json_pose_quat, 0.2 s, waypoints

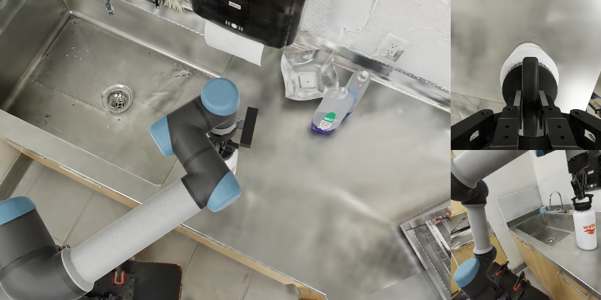R 484 -423 533, 0 0 -100, -99 15 0, 14. Camera 113 -452 1628, 30 2 -95, 6 -100 0
{"arm": {"position": [0.484, -0.423, 0.533], "rotation": [0.000, 0.650, -0.760, 0.000], "gripper": 0.014}}

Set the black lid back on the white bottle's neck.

{"arm": {"position": [0.484, -0.423, 0.530], "rotation": [0.000, 0.651, -0.759, 0.000], "gripper": 0.000}}
